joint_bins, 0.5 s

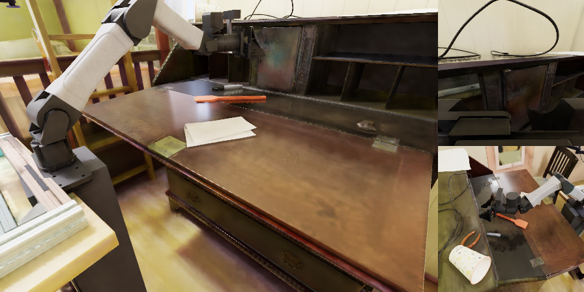R joints 5 142 115 28 29 0, 701 -24 140, 91 -41 1, -41 -91 -1, 73. Camera -46 -525 225, 64 60 -48, 68 -73 -2

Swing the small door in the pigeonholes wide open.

128 128 127 129 128 128 251
